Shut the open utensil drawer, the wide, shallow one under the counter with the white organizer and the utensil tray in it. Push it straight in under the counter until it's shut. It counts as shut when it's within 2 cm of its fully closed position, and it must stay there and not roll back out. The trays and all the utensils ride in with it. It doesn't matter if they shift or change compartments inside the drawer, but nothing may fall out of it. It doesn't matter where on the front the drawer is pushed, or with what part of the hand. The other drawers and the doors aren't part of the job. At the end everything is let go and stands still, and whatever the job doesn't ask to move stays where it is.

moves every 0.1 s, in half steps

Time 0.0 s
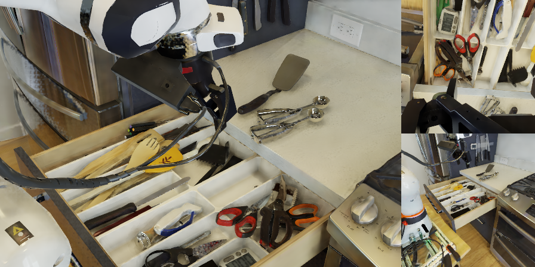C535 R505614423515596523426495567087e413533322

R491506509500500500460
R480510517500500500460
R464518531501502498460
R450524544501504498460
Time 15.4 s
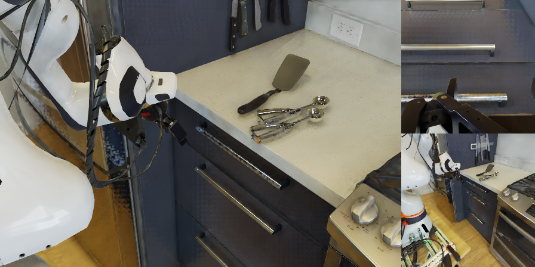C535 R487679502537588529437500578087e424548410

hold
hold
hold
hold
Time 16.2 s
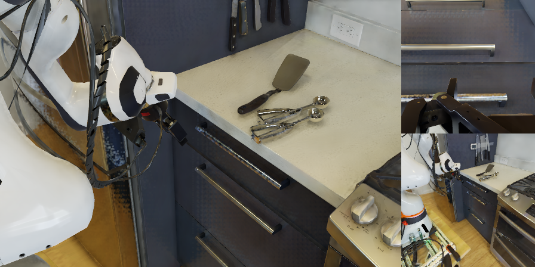C535 R487679502537588529437500578087e424548410

hold
hold
hold
hold
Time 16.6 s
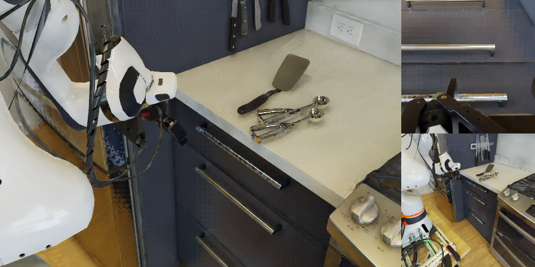C535 R487679502537588529437500578087e424548410

done
